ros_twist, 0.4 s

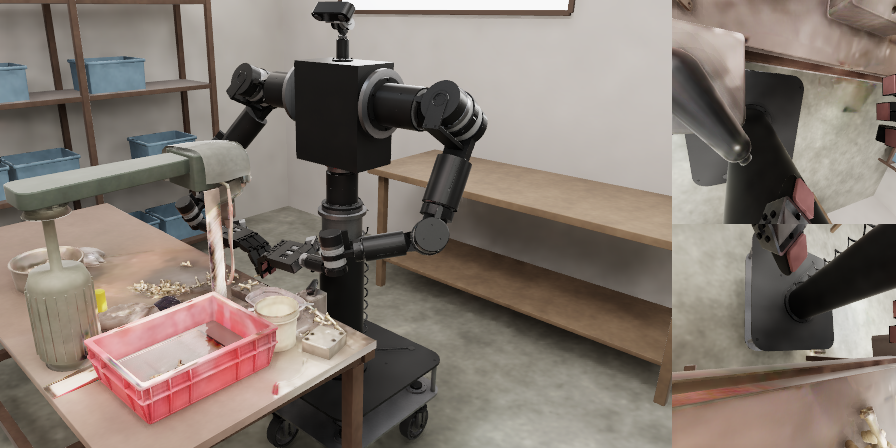R 225 -300 2, -81 52 -29, 59 71 -38, 117, tips -37 84 167, 64 209 226, 56 233 198, 60 250 164. L 229 -20 50, -88 -44 -15, -44 68 59, 116, tips -32 -92 165, 48 -216 210, 35 -239 184, 37 -256 151. Base. Camera 1502 1406 924, -67 -66 -34, -70 71 0

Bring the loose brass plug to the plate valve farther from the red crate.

right_twist: {linear: {x: 0.001, y: 0.042, z: 0.020}, angular: {x: -0.01, y: 0.00, z: -0.08}}
right_gripper: {position: 0.117}
right_thumb: {thumb_x: 0.000, thumb_y: 0.000, thumb_z: 0.000}
right_index: {index_x: 0.000, index_y: 0.000, index_z: 0.000}
right_middle: {middle_x: -0.001, middle_y: -0.002, middle_z: -0.002}
right_ring: {ring_x: 0.000, ring_y: 0.000, ring_z: 0.000}
left_twist: {linear: {x: 0.022, y: 0.042, z: 0.020}, angular: {x: 0.00, y: 0.00, z: -0.08}}
left_gripper: {position: 0.117}
left_thumb: {thumb_x: 0.000, thumb_y: 0.000, thumb_z: 0.000}
left_index: {index_x: 0.000, index_y: 0.000, index_z: 0.000}
left_middle: {middle_x: 0.000, middle_y: 0.000, middle_z: 0.000}
left_ring: {ring_x: 0.000, ring_y: 0.000, ring_z: 0.000}
cmd_vel: {linear: {x: 0.000, y: 0.000}, angular: {z: -0.002}}
